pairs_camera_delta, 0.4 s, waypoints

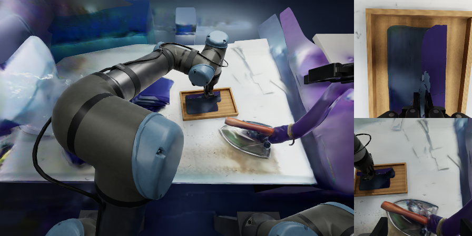R 363 -94 424, 0 -3 100, 100 -1 0, 88. L 143 -112 843, 1 48 88, -12 -87 48, 9. Camera 771, -1 -47 -88

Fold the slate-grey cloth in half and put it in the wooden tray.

L: position x=+6 y=+59 z=+12 rotation rx=+0.3 ry=+1.5 rz=+1.9 grip=-9
